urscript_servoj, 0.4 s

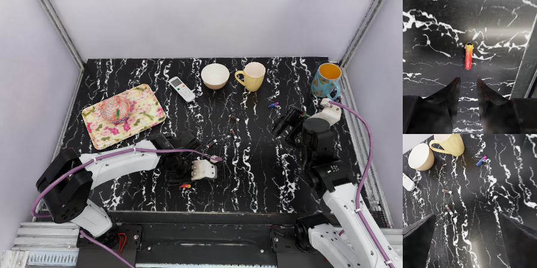R joints 15 45 39 -19 16 33, 289 -254 220, 92 -3 -40, -20 -90 -40, 86. L joints -50 90 56 -44 9 38, 177 88 56, 1 -26 -96, -100 -1 -1, 24. Camera -160 -26 952, 50 5 -87, 3 -100 -4
servoj([0.2634, 0.7910, 0.6868, -0.3330, 0.2727, 0.5770]) # right
rq_move(0) # right
servoj([-0.8798, 1.5715, 0.9777, -0.7697, 0.1629, 0.6719]) # left
rq_move(185) # left

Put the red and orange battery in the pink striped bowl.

servoj([-0.8815, 1.5759, 0.9086, -0.6489, 0.2210, 0.7054]) # left
rq_move(184) # left
